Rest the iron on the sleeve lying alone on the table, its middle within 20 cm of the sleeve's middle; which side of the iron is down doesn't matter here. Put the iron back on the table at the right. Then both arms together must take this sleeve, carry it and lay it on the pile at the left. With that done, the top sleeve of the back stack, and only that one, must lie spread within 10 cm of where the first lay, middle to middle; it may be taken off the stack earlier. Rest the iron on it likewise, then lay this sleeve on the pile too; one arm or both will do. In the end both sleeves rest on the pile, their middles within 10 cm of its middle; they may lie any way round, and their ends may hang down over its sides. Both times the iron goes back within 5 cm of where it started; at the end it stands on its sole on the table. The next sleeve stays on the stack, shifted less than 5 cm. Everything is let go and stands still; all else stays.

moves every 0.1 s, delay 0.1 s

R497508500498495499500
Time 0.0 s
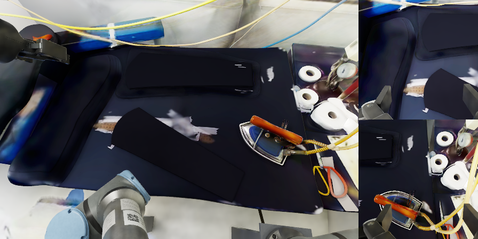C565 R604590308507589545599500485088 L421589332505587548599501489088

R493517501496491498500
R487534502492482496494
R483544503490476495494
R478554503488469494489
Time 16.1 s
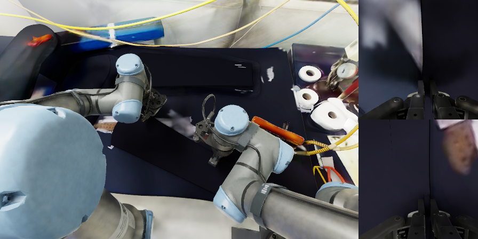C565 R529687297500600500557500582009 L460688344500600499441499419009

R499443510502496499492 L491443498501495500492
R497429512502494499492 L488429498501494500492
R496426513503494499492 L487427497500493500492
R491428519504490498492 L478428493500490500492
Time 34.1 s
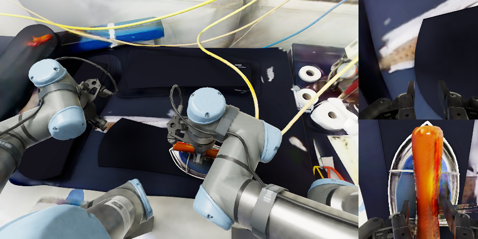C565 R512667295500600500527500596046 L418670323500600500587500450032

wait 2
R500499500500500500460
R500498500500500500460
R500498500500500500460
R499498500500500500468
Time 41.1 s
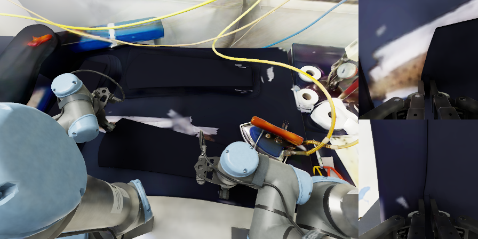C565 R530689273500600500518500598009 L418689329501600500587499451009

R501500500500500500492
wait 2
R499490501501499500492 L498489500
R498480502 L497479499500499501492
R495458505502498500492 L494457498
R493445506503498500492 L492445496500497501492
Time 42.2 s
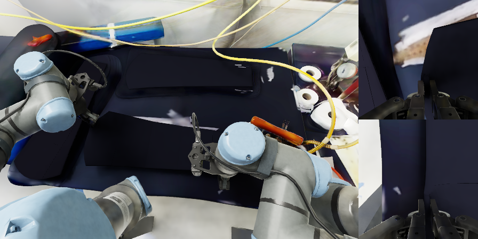C565 R525663280500600506508494599009 L410663325500600500591500459009

R463484564508479500492 L443484473500479500492
R460491564508479501492 L445491474500479500492
R458498564508479502492 L449497473500479500492
R455498563507480502492 L452499473500479500492
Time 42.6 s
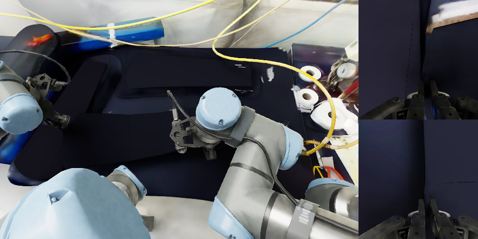C565 R513656302497599515483484597009 L390657316500600500599500484009

R454499562507480502492 L457500473500480500492
R452499561507481502492 L460500474500480500492
R450499559506481503492 L464500475500481500492
R448499558506481504492 L467500476500481500492
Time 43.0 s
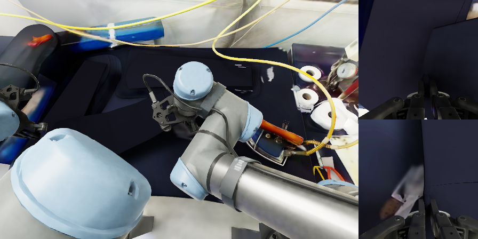C565 R497656324490597522460476588009 L374657307500600500600500509009

R446500555505481504492 L470499477500481500492
R445500554506481504492 L471499478500481500492
R443499552505482504492 L474499479500481500492
R443499552505482505492 L476500480500482501492
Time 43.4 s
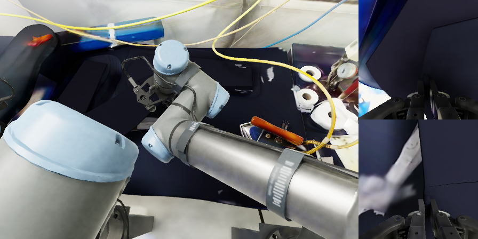C565 R478656344480595525442468574009 L363657299501600500595499532009

R441499550504482505492 L479499482500482501492
R440500549505482505492 L480499483500482500492
R438500546504482505492 L483500484500482500492
R437500545504483505492 L484500485500483500492
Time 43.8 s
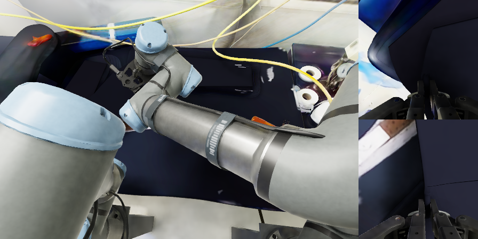C565 R457656363469592525429460558009 L356656292500600500585500553009

R436500542503483505492 L487500487500483500492
R436500541503483505492 L488500488500483500492
R436502538503483506492 L490502490500483500492
R436505537502484506492 L490504491500484500492
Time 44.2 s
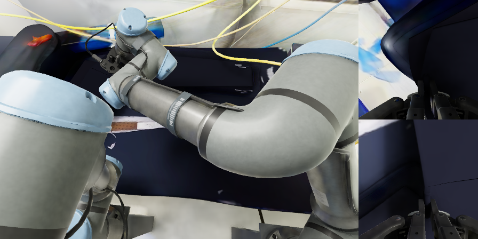C565 R434656378458589521421453539009 L351657288500600500572500570009

R446510529502487504492 L492508493500487500492
R456513524501489503492 L494511495500489500492
R468516516501492502492 L496515497500492500492
R471517514500493502492 L496517497500493500492
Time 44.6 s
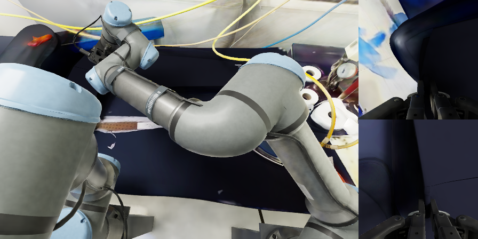C565 R416659389451586515418449525009 L348660285500600500560500580009

R478521511500495501492 L496521498500495500492
R479523510500495501492 L497524498500495500492
R485525507500497501492 L497524499500497500492
R488522506500497500492 L498522499500497500492
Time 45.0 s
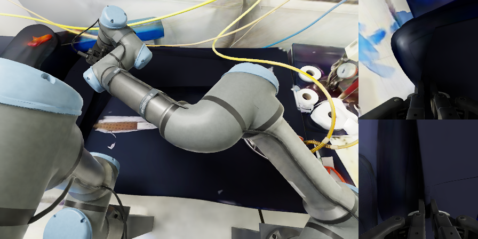C565 R408666393449585512417447520009 L347667285500600500554500584009

R494514503500499500518 L499513500500499500518
R496505501500499500518 L500506500500499500518
R498501499500500501518 L500500500500500500518
R498499499500500500509 L500500500500500500509
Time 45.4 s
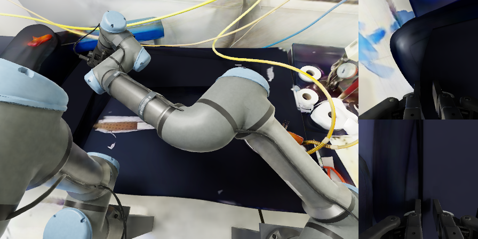C565 R406671394449585511417447519022 L346671285500600500553500585022

hold
hold
hold
hold
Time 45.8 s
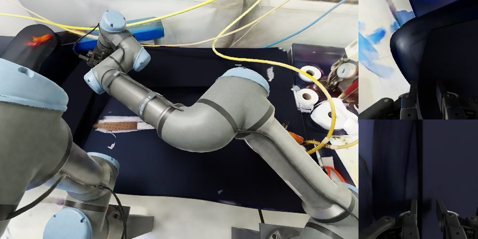C565 R406671394449585511417448519027 L346671285500600500553500585027

hold
R504491499 L500488500
R509481498 L500477500
R523462491500500500509 L501455501500500500509
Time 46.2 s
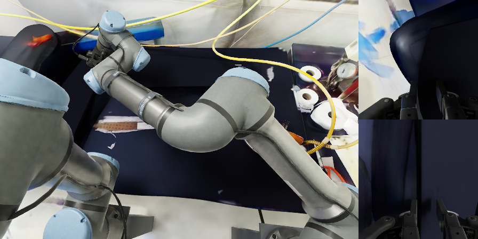C565 R406670394449585511417448519027 L347669285500600500553500585027

R533449486501500501509 L503444501500500500509
R545444475501500501533 L506438503501500500533
R550448469500500501525 L508443504501500500525
R552454466500500500540 L510450505500500500540
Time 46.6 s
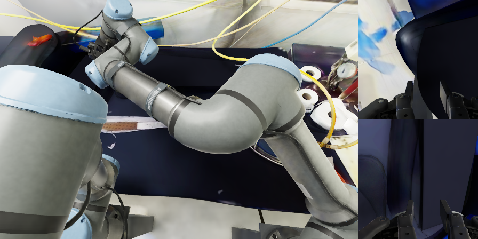C565 R418654387448585511417447518041 L348651285501600500553500585042

R549456468500500500532 L510454504500500501532
R536467476501500500529 L508467503500500501528
R526477483500500500517 L505476502500500501516
R512489493500500500509 L502489501500500500508
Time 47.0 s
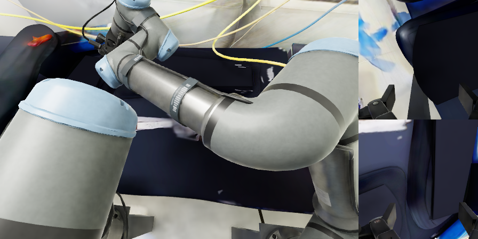C565 R433641376448585511417447518083 L351636286500600500553500585083

R507494497 L500494500
R502498501
R502498501
R502498501
R502498501
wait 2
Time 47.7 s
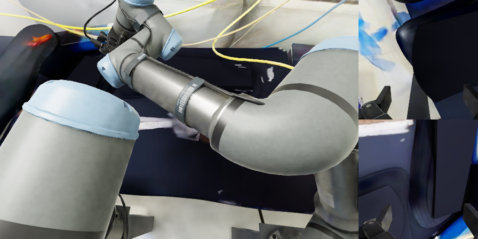C565 R436639375448585511417447518088 L352634286500600500553500585088

hold
hold
hold
hold
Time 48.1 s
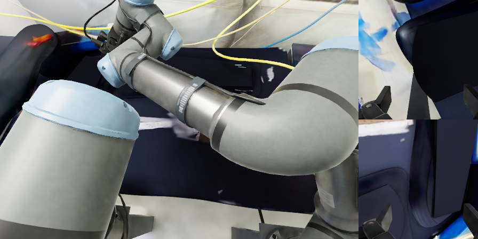C565 R436638375448585511417447518088 L352634286500600500553500585088

hold
hold
hold
hold
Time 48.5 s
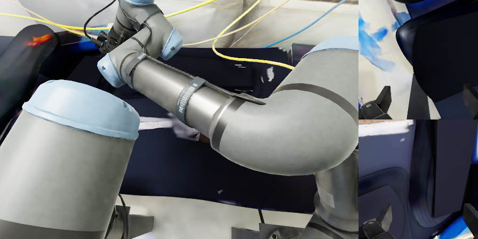C565 R436638375448585511417447518088 L352634286500600500553500585088

hold
hold
hold
hold
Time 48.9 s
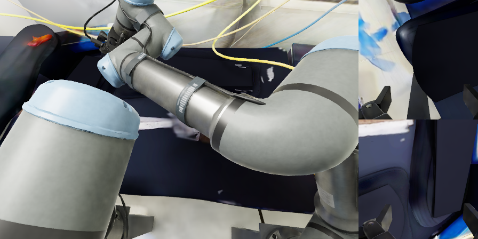C565 R436638375448585511417447518088 L352634286500600500553500585088

done
